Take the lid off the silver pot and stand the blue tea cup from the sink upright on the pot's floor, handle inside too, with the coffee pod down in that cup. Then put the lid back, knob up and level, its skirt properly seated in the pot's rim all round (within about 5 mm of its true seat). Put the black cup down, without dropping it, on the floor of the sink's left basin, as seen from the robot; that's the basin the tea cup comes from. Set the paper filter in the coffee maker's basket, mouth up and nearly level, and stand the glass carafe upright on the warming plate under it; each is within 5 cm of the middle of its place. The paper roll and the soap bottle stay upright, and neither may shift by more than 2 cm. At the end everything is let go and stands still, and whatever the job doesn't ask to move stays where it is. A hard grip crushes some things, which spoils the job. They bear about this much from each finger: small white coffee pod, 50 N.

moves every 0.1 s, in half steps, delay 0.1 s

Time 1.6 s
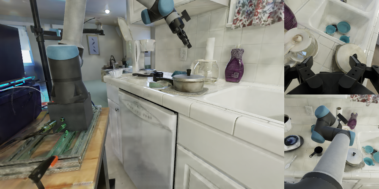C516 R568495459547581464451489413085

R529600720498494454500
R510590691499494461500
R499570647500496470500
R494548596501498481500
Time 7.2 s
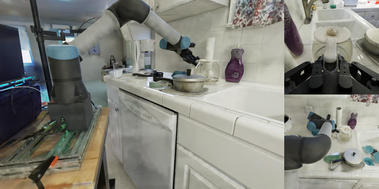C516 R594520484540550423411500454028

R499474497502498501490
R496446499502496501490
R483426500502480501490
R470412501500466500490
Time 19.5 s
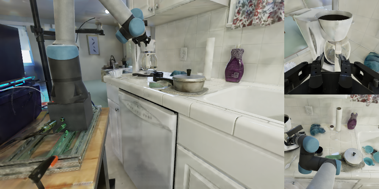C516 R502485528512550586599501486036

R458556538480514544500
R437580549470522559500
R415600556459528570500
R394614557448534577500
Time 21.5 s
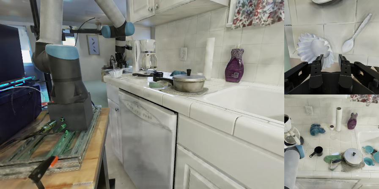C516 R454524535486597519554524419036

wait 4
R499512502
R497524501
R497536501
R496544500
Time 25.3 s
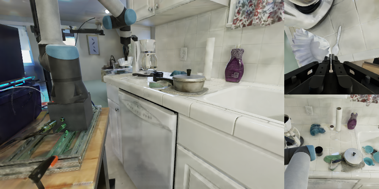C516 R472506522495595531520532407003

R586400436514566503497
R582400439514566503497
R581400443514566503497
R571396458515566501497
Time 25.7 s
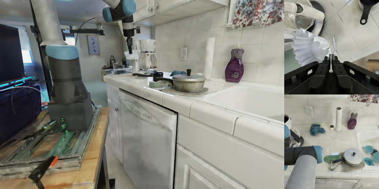C516 R482494515504593537494537407003

R564394472513568500497
R549390499511568500497
R538386518509568499497
R524384543507568498497
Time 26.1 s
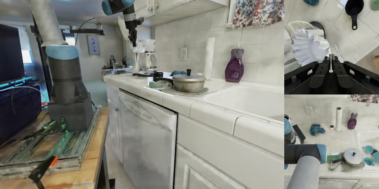C516 R489480513516591538466542416003

R513382562505568498497
R504380576505568498497
R498380585503568499497
R495380588503568499497
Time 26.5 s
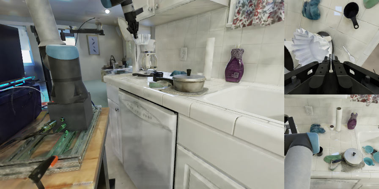C516 R490467520526590535447543427003

R494382592503568499497
R493410570503550499497
R495440549503534499497
R498466529501520498497
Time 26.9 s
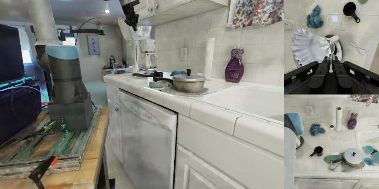C516 R490454529534590528430544444003

R499484515500510500497
R499494508
R500498504
hold
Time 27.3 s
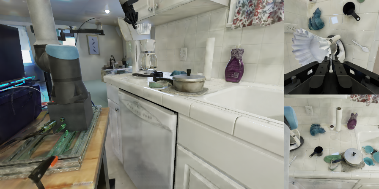C516 R490452531535590527428544446003

hold
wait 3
R502502511
R507502522
R509502533499500502497
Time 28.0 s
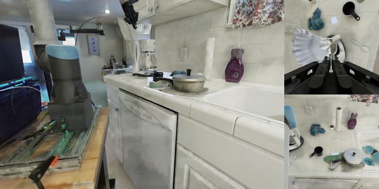C516 R490453532535590526428544446003

R510500542
R511500545497500503497
R509500544
R511500545
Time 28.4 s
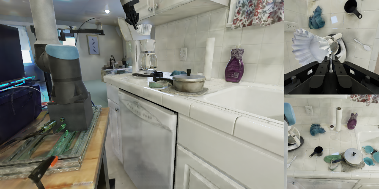C516 R491453537534590526428543446003

R510500547497500503497
R510500547
R510500547
R512500547497500503497
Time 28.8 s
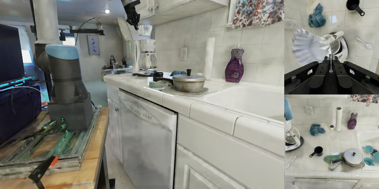C516 R492453542533591525427541445003

R512500549
R512500549497500503497
R510500542
R510502542497500503497
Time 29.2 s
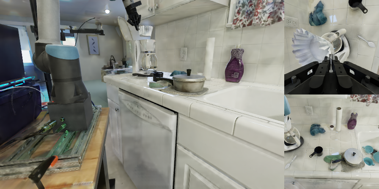C516 R494453548532592524427540445003

R510502542
R509504544497500503497
R510504547
R510504547497500503497
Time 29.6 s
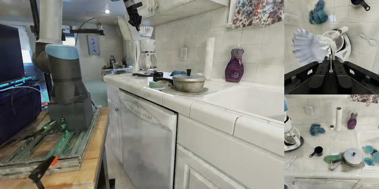C516 R495453554531592522427538444003

R512504547
R512504549497500503497
R509504540
R506516530
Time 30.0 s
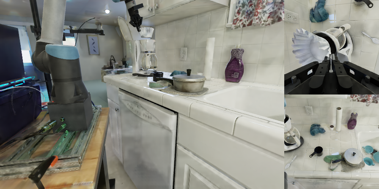C516 R496454558530593522426537443003

R504526518
R502536511
R502542507
R502548505
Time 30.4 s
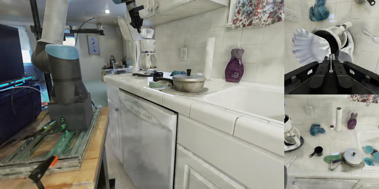C516 R497457561529593521426536443003

R500550504
R500546504
R499546502
R499548502
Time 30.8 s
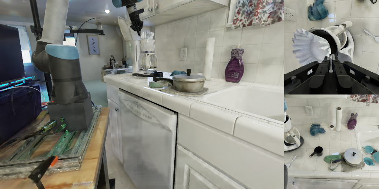C516 R497462561529593521426536443003

R500546500
R500542500
R500536500
R500526500499502502514
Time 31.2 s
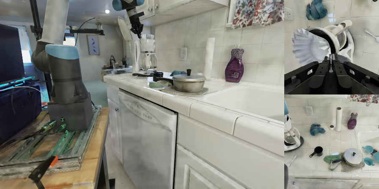C516 R497467561529593521426536443003

R500518500499502502513
R500512500499500502513
R500508500500500500513
R498508499
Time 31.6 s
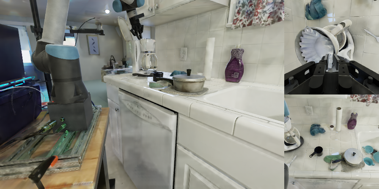C516 R497469561529593521426536443016

R498506499
R500504500
hold
hold
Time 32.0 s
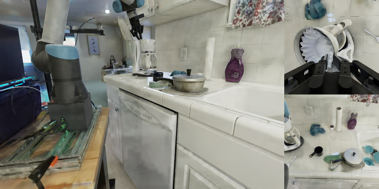C516 R497469561529593521426536443016

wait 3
R487476489
R473454479
R461428456496500505512
R452406433495500509512
R453398414493500514529
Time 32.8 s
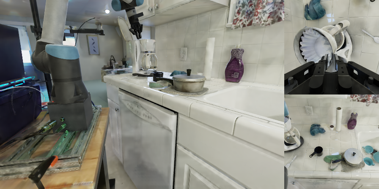C516 R494465558528594520426534443016

R456396400491502518529
R469418418492502516518
R479440441496502511517
R488460464498500506500
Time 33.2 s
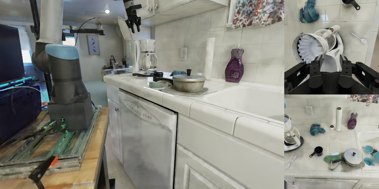C516 R489455548522596516423527442045

R494474481
R497482490
R500484494
R501488496
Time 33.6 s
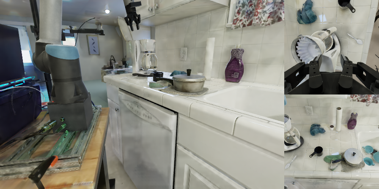C516 R488453546520597515423525442045

R501490498
R500494500
R500498500
hold
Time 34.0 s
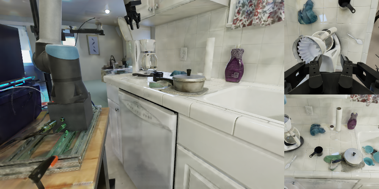C516 R488451546521597516423526442045

hold
R501504503
R501504503
R501504503
R501504503
R499504502
R500504500
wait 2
R506506496
R526514486497498501500
R556528470
R593544445493494502500
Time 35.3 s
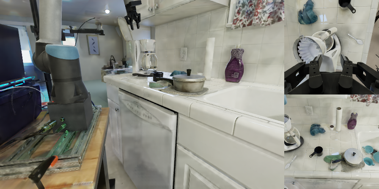C516 R491453544521597515423526441045

R629564418491490501500
R661580389489486502500
R685596358489484502500
R646578382490486503500
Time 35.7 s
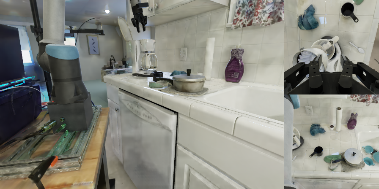C516 R506460535520597513426523437045

R655588357490486503500
R661598330490484503500
R629578360493486502500
R639590328492484504500
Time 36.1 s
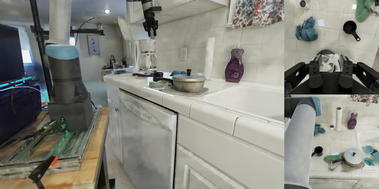C516 R525472517518598510429519432045

R641600298494482504500
R611578332495486502500
R612590301494484504500
R606596277495482502500
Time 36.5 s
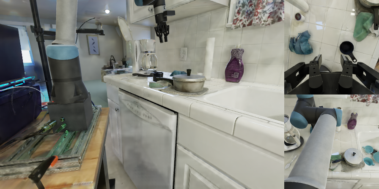C516 R543484494515599508434516426045

R580576319497486503500
R577584294497484503500
R564588281497482503500
R557596261499480504500
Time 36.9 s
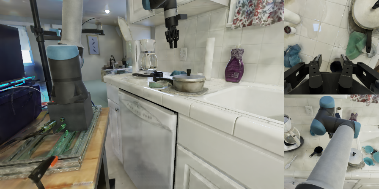C516 R552494472513599507438514422045

R539574310499484502500
R526574309499484502500
R514568318500486500500
R507568321500486500500
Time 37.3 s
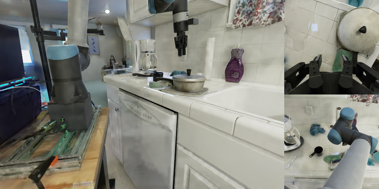C516 R557504448511599507444512418045

R500562334500486500500
R497552360500488500500
R494536395500492500500
R495520432
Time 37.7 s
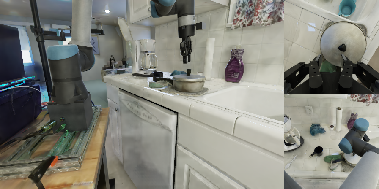C516 R557513427510599508448512415045

R496510460
R497502480
R499498491
R500496496
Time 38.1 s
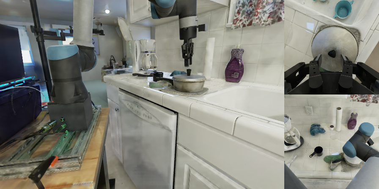C516 R556514424510599508449512415045

R499494497
R501494498
R500496500
hold
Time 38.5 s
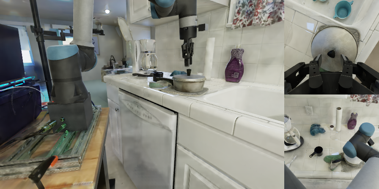C516 R556513424511599508449512415045

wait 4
R502512501496498505500
R504524500493496512500
R506536500489494517500
R508544501486494520500
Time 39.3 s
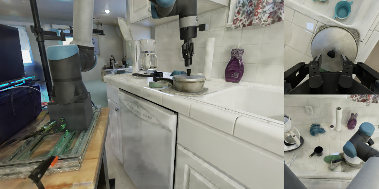C516 R557515424508599506450510414045

R508540501487494519500
R506540502491496514500
R504538501492496510500
R502538501495498507500
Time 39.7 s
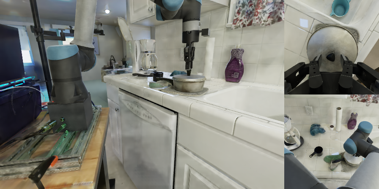C516 R557519424501600502451502413045

R502538501
R502534501
R502530501
R499524502499500502460
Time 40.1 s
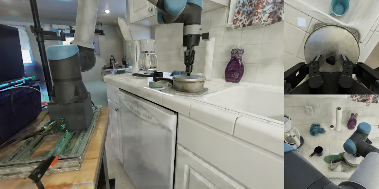C516 R558523424500600500451500413045

R499518502499500502460
R499512502499500502460
R499510502
R499508502500500500469
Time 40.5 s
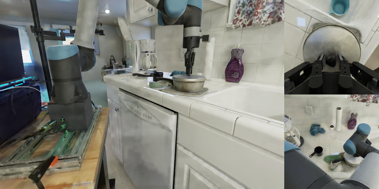C516 R558524424500600500451500413019

R499506502500500500480
R499506502500500500481
R499504502500500500481
R497504501499500502481
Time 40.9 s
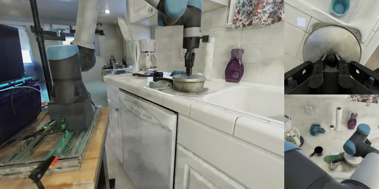C516 R558525424500600500451500413019

R498502499
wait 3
R501474503
R504446506
R504446506
R505452504
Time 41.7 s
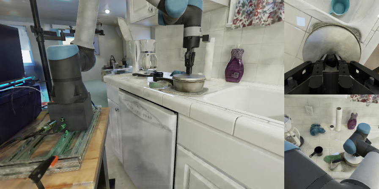C516 R558521424499600500451499413018

R504466501
R502478501
R502486501
R502494501
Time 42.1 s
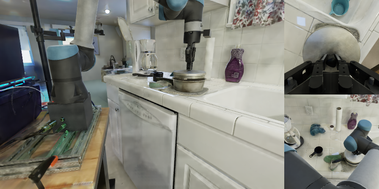C516 R558518425499600500451499413018

hold
hold
R500506500
R500506500
R498506499
